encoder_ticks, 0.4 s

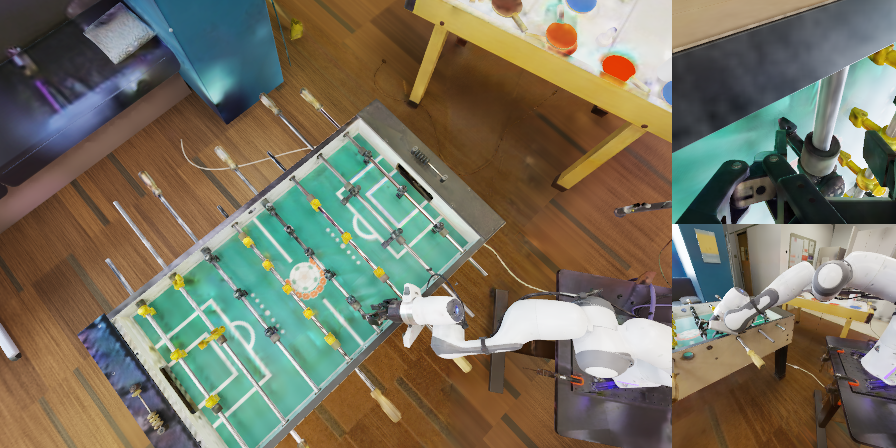R joints -15 77 21 -54 -15 170 44, 924 -22 93, 68 13 -72, 52 62 59, 58. Camera 1045 -2 1396, 4 -25 -97, -99 -16 0
1881,2922,2292,1436,1874,3987,2546,58

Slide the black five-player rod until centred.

1915,3008,2300,1579,1882,3941,2521,58
